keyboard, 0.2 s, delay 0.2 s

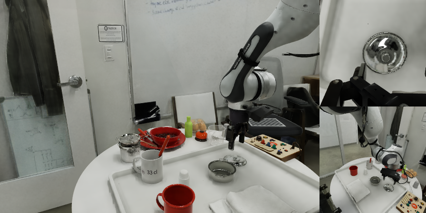R 306 398 767, 0 100 -1, -72 -1 -70, 89. Camera 476, -1 28 96, 100 3 0

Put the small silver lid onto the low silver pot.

> d1 w1
